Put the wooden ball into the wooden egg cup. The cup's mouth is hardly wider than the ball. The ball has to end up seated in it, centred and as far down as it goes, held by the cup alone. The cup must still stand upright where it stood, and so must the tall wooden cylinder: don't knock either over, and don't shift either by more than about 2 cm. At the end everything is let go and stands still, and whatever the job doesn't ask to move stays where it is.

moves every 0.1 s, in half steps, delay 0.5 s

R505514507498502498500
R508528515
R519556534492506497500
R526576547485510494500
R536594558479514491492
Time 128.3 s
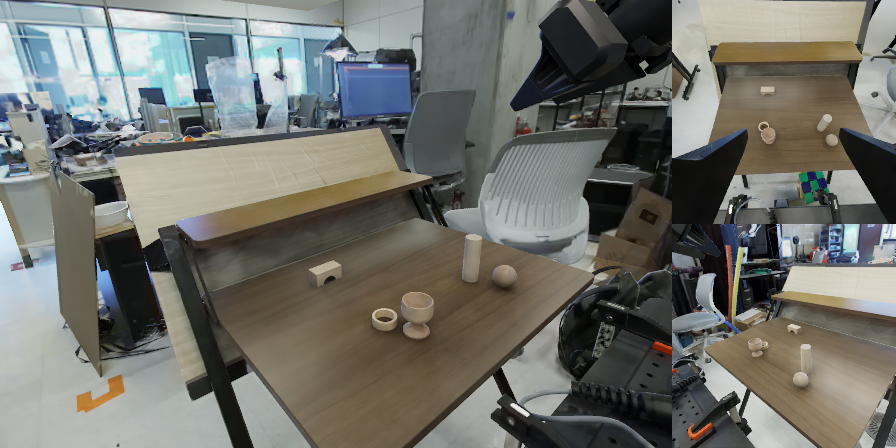C521 R556505353456565562581499558085

R538600562476516489492
R541604565474520489495
R541604565472522488500
R541602565472520488493
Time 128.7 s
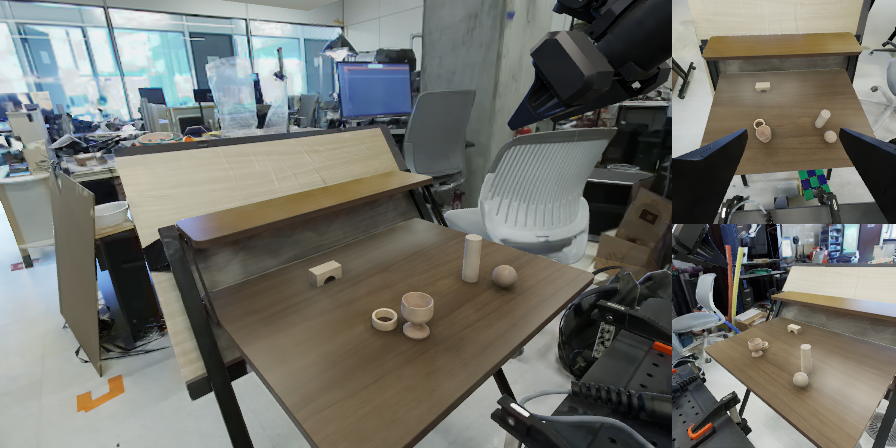C521 R559513357459568561583500555085

R541602563472520488500
R536606562474518489500
R534608562477518491500
R525600555483514492500
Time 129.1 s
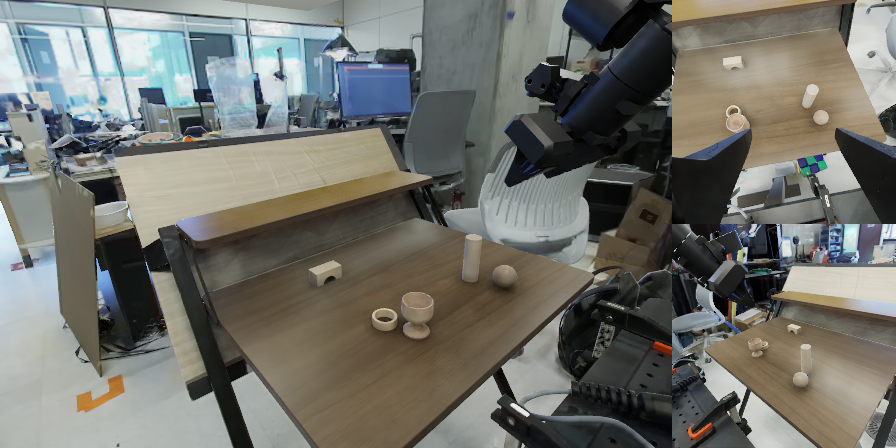C521 R566534369472581552589502545075

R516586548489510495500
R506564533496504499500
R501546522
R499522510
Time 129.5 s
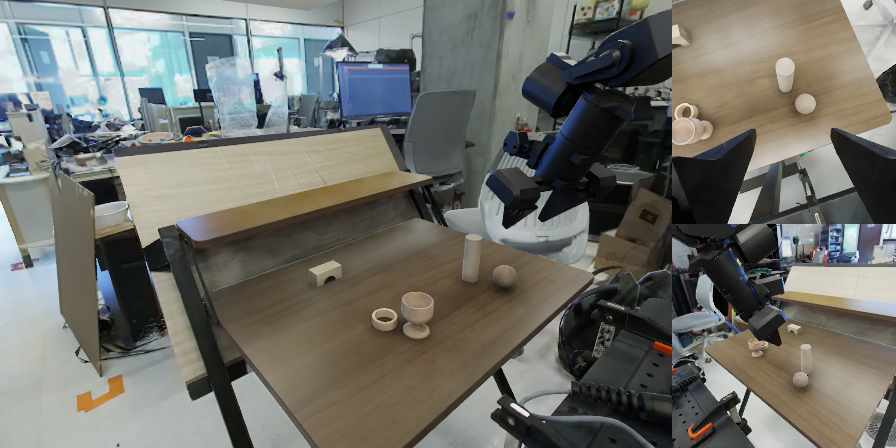C521 R574555382485591538595502532069

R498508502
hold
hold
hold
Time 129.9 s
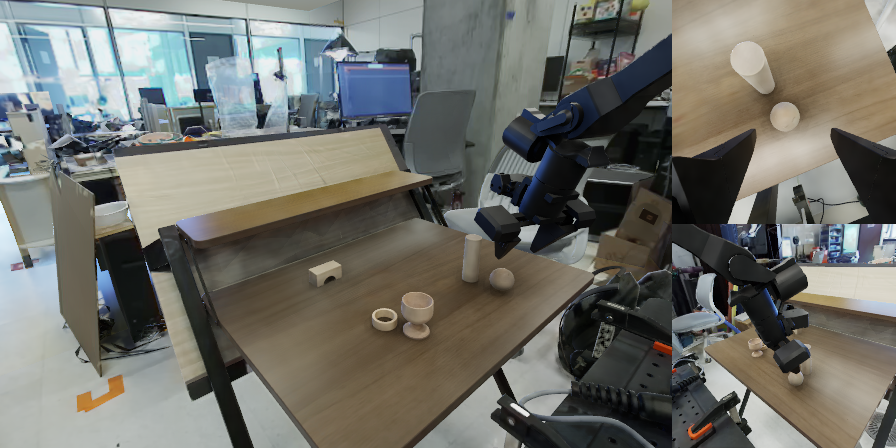C521 R577571390490594533596501526069

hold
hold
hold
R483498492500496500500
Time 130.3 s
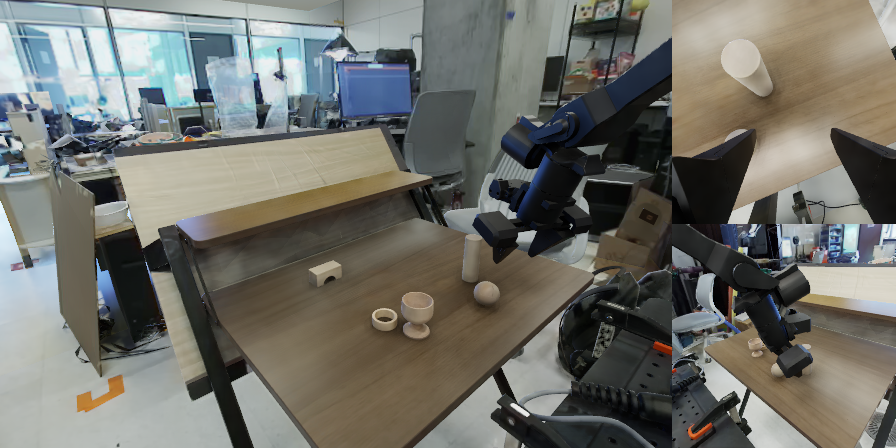C521 R577573391490594533597501526069

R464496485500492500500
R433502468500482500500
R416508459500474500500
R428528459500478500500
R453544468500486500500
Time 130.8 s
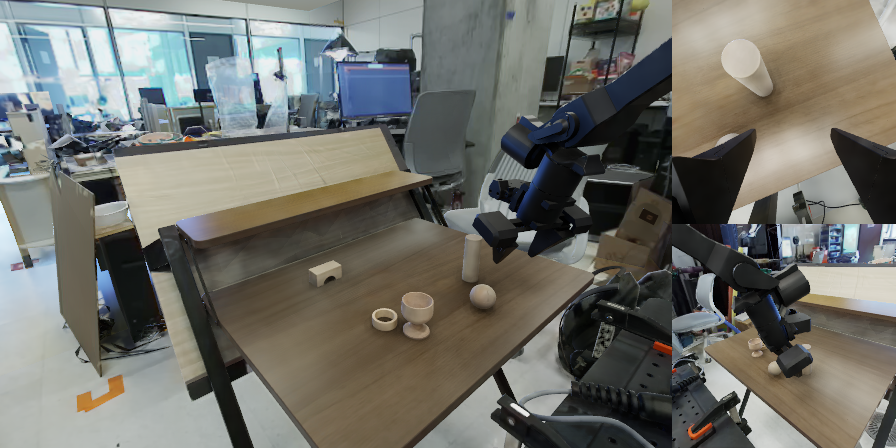C521 R577573391490594533596501527069

R481546478
R494540487
R501528494502500500491
R504522497502500500491
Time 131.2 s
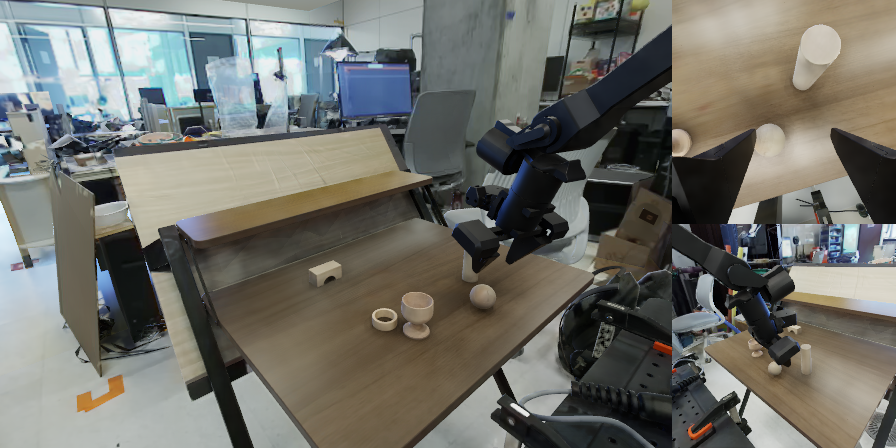C521 R563574384486594531592501539069

R502514498
R502510498
R500504500500500500473
R500502500500500500473
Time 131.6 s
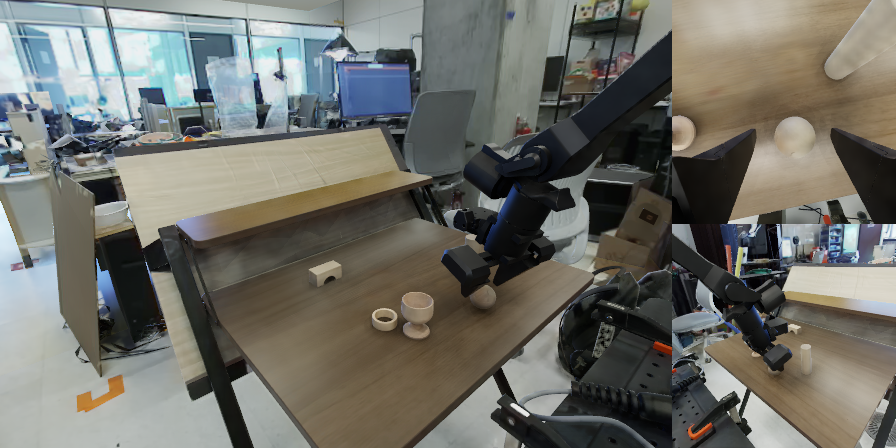C521 R559582380484594530590501543066

R500502500500500500487
hold
hold
hold
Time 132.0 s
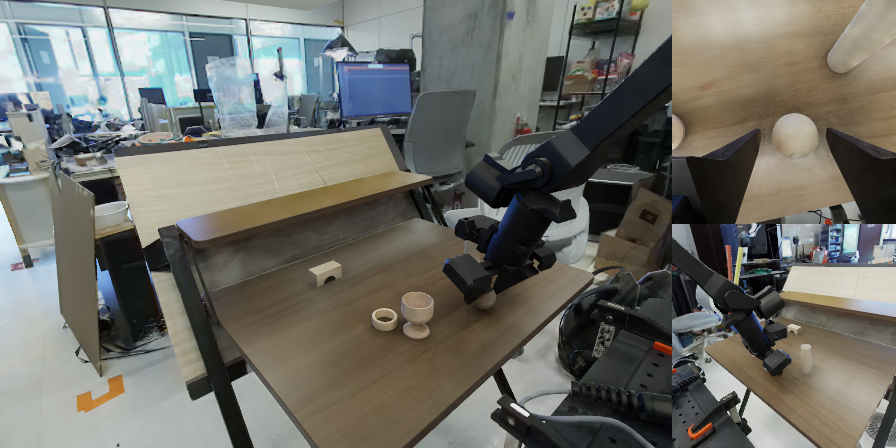C521 R560585379484594531590501543053

R500500500500500500506
R500482498
R498464498
R482430488500490500500
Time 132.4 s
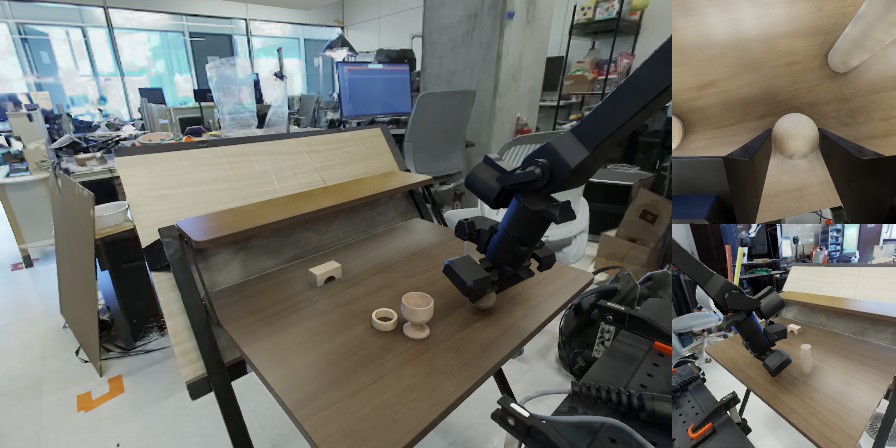C521 R560585379484594531590501543038

R469408480498482498500
R444410459497472496500
R426426443496468497500
R415460436496470497500
R415482438496474499500
R435498454498484498500
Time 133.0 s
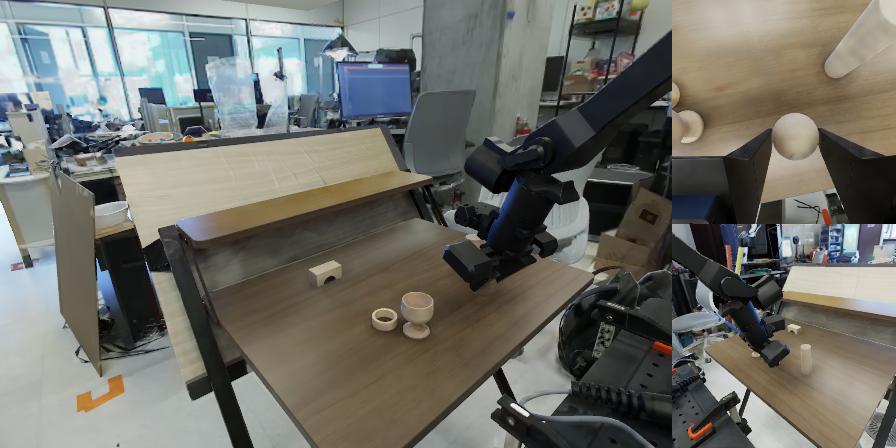C521 R558576378484594530589501546038

R457504467498494498500
R480504484
R493502495
hold
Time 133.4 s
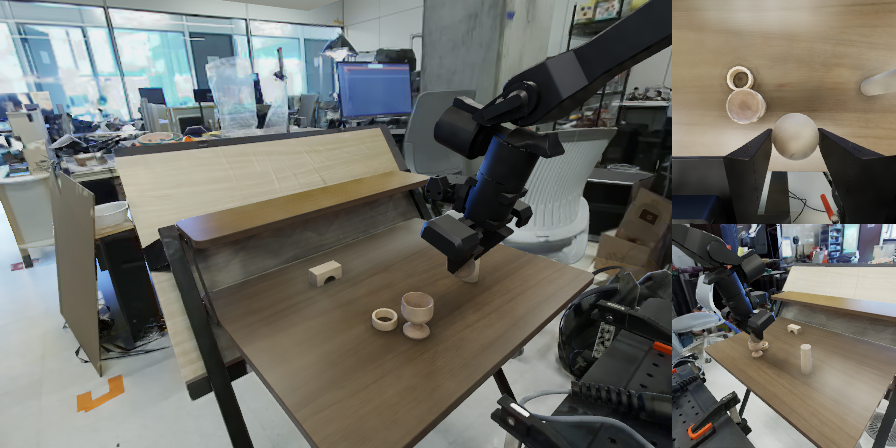C521 R543564367480595523577500564038

hold
hold
hold
R485500508
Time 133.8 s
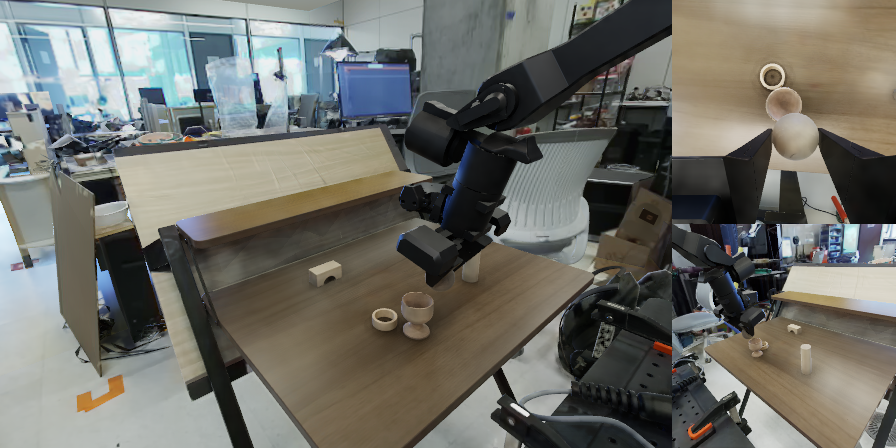C521 R535565361480596521574501568038

R468500516
R466512517
R472526514
R485532508
R493530505
R498526500
R500520500
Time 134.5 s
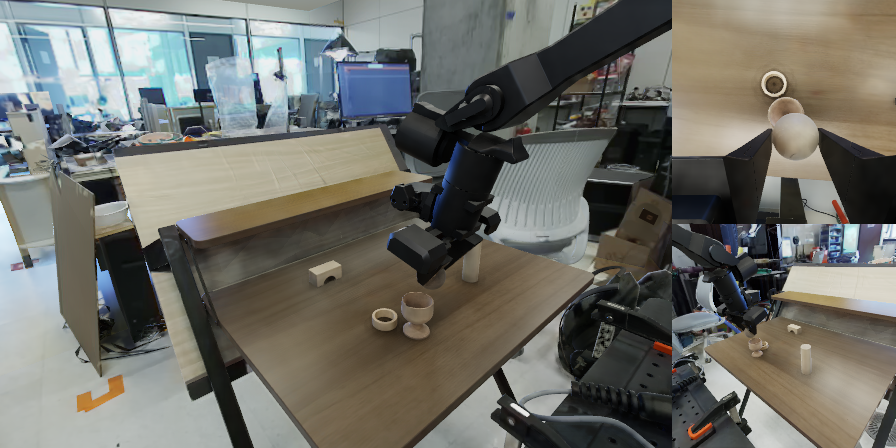C521 R532565363480596521574501568038

R500514500
R500512500
R500506500
hold
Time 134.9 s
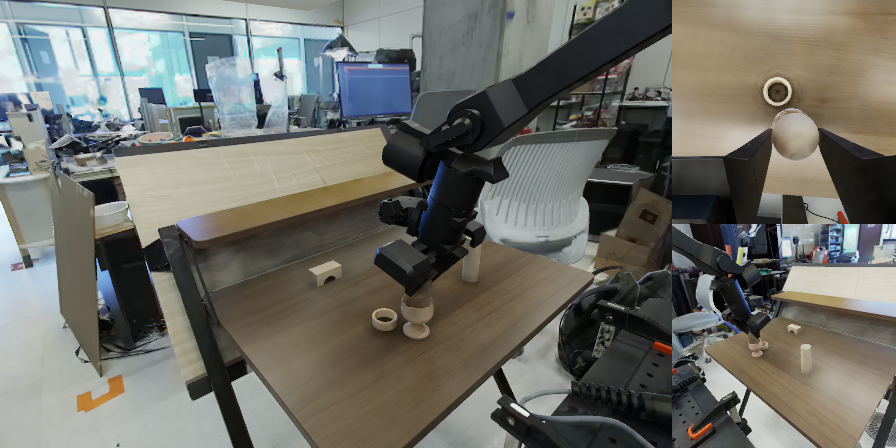C521 R529571364480596521574501568038

hold
hold
R500500500500500502514
R500498500500500502514
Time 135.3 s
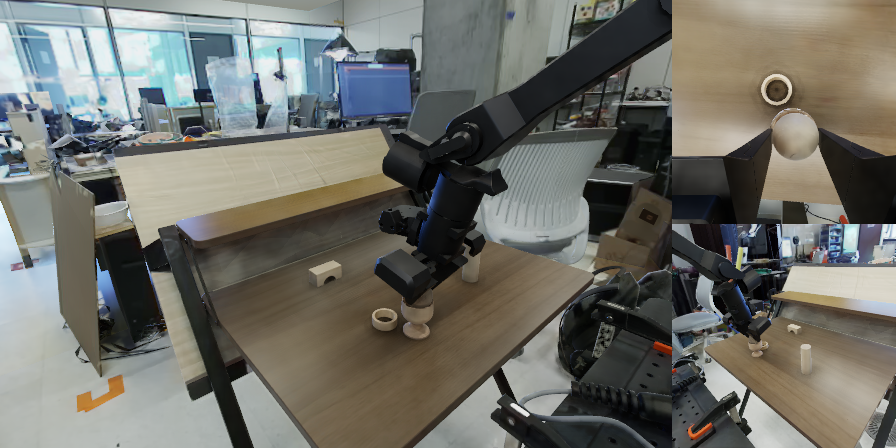C521 R529574364480596521574501568038

R500500498500500500510
hold
hold
hold
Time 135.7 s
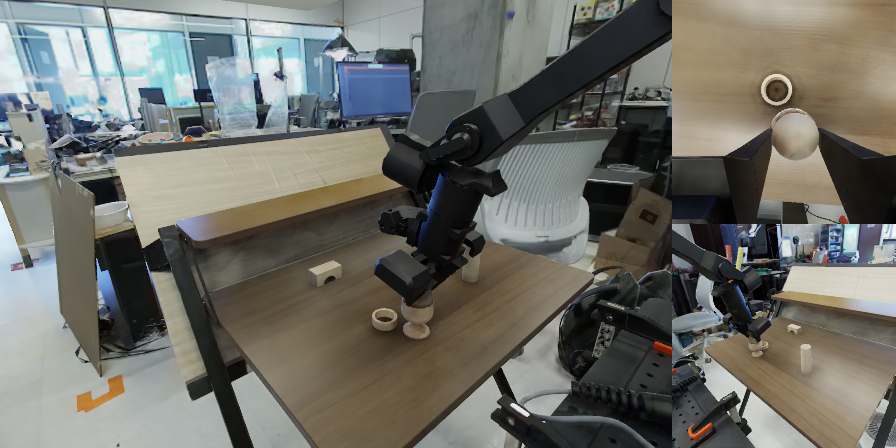C521 R529574364480596521574501568040

hold
R502480498
R505460495
R507428493500500500515
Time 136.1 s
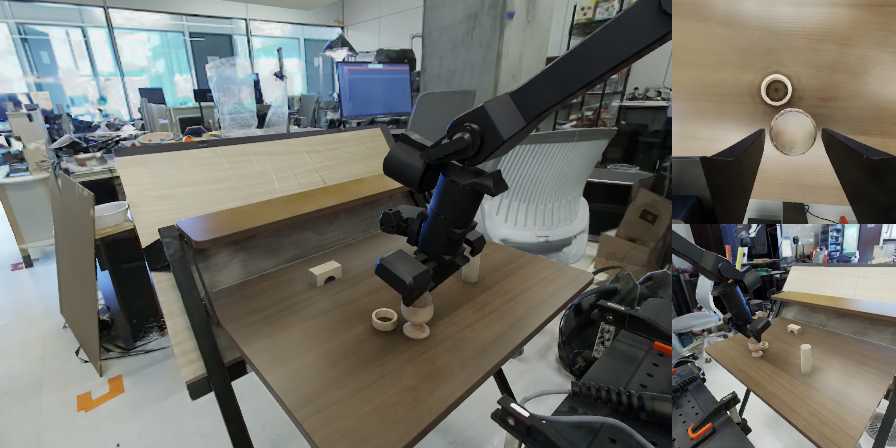C521 R529574364480596521574501567052

R509408491500500500515
R507420491500500500510
R507442495
R504474497
R502492498
hold
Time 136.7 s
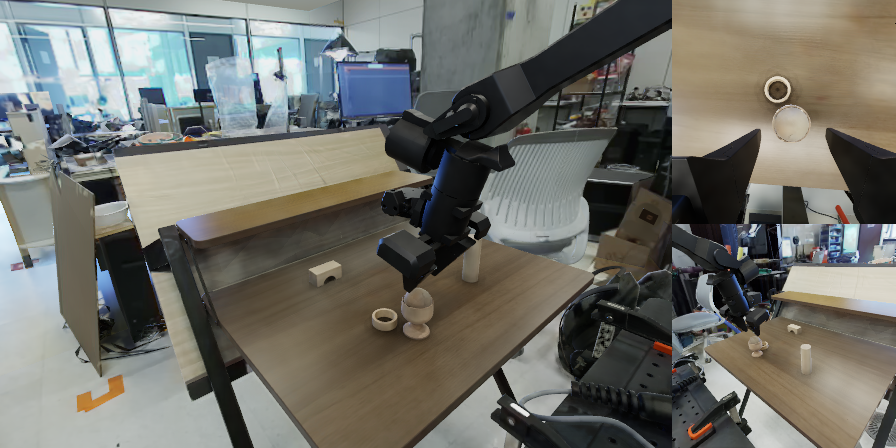C521 R530564363480596521574501567065

hold
hold
hold
hold
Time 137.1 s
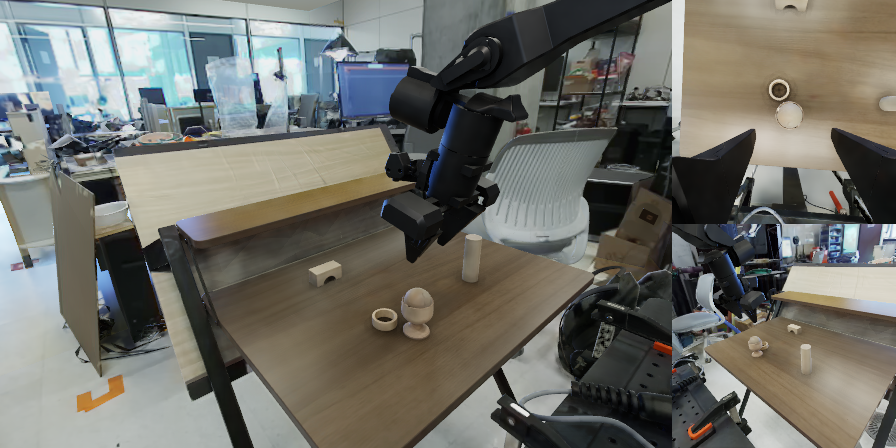C521 R531554362480596521574501567070

hold
hold
hold
hold
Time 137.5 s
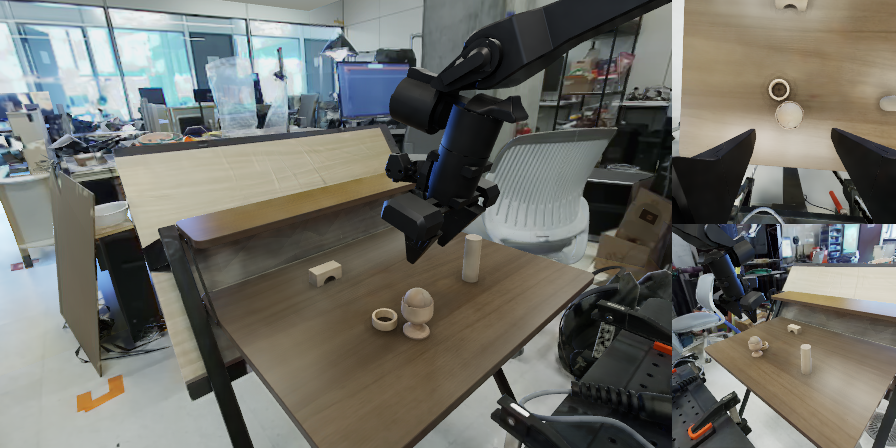C521 R531555362480596521574501567070

hold
hold
hold
hold
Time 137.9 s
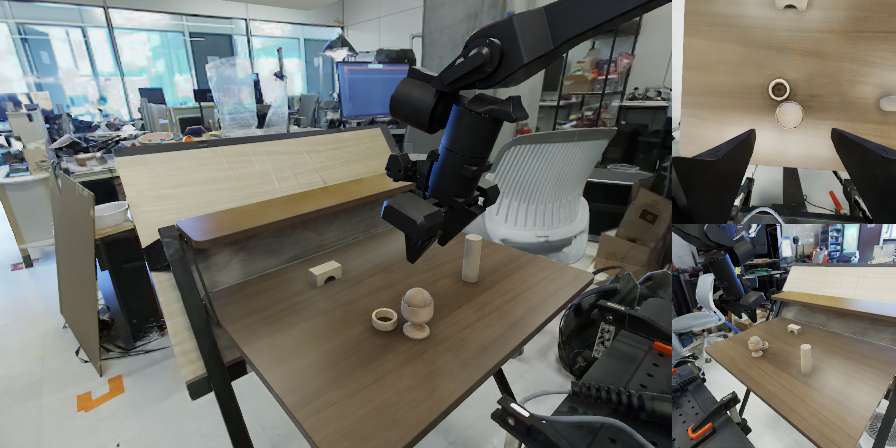C521 R531555362480596521574501567070

hold
